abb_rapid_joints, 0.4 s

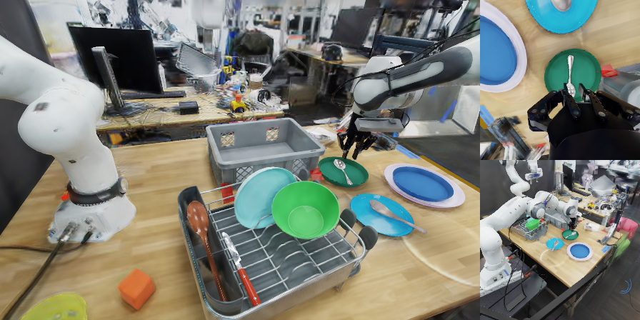R joints -4 65 4 -59 -2 124 13, 773 -22 85, 0 3 -100, 26 96 3, 33. Camera 186 576 545, 80 -23 -56, -27 -96 2
MoveAbsJ [-4.2,64.6,3.7,-58.9,-2.3,123.7,12.7], vmax, fine, tool0;
g_MoveTo 32.7;

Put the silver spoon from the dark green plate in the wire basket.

MoveAbsJ [-3.2,66.4,2.9,-56.0,-3.1,122.6,14.7], vmax, fine, tool0;
g_MoveTo 32.3;
